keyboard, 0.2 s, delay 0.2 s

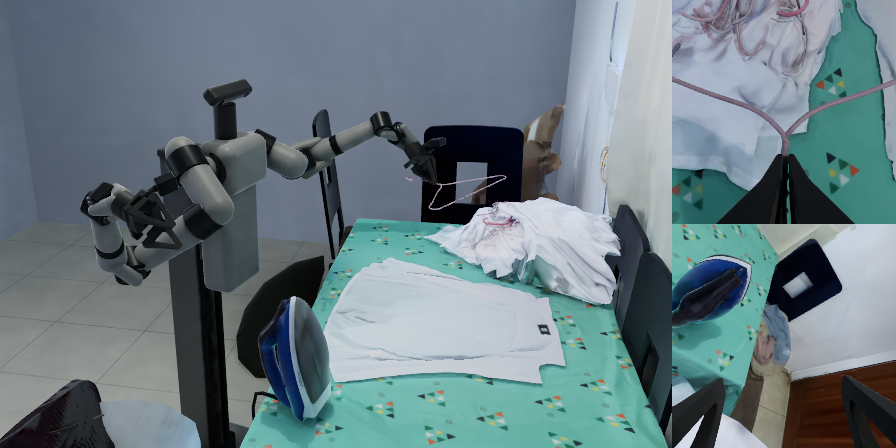R -320 514 1348, 84 34 -43, 2 -80 -60, 73. L 307 665 2212, 52 74 -42, -64 0 -77, 4. Base. Camera 880, 0 34 94, 100 0 0

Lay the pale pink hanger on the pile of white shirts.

L> x4 B 10 2 -0.2
